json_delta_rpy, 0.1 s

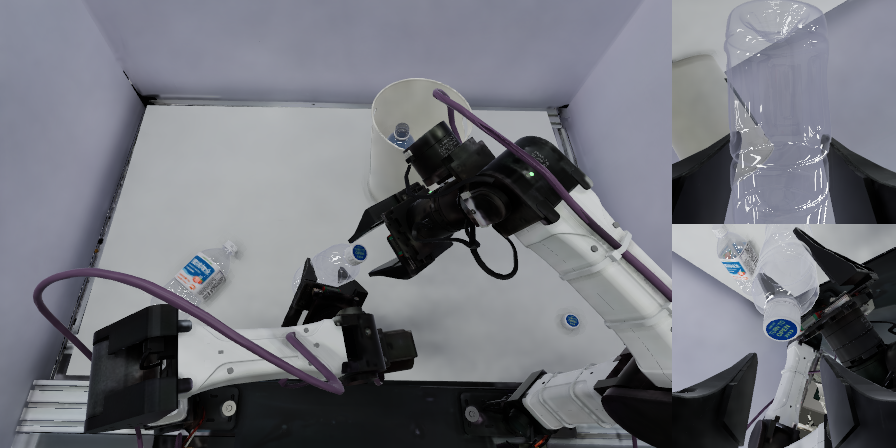R 198 -18 286, 9 45 -89, -77 -53 -35, 51. L 213 50 161, 77 28 -57, 3 88 47, 61. Camera -27 29 799, 47 0 -88, 2 -100 1

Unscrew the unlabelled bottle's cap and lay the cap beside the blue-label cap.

{"right": {"position": {"x": 1.6, "y": 0.8, "z": -3.6}, "grip": 0.54}, "left": {"grip": 0.23}}
